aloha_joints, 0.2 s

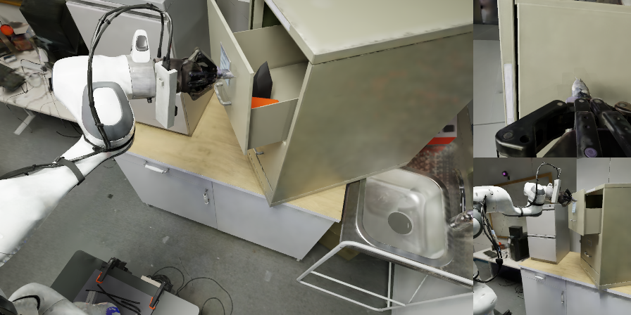R joints -3 -12 -8 -97 -62 143 -30, 629 -242 681, 69 -68 -24, -19 15 -97, 0. Camera 149 -455 1115, 52 21 -83, 40 -92 2
[-0.060, -0.215, -0.141, -1.699, -1.077, 2.487, -0.522, 0.00]

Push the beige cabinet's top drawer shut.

[-0.099, -0.056, -0.177, -1.547, -1.102, 2.533, -0.465, 0.00]
